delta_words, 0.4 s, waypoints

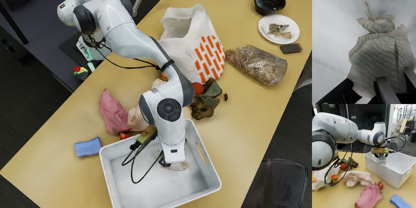R 73 909 218, 10 98 -17, 64 7 76, 26. Camera 1012, 0 89 45, 100 0 0

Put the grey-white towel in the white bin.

R right 9 down 16 near 1 tipnear 1 cw 1 tipright 1 close 26
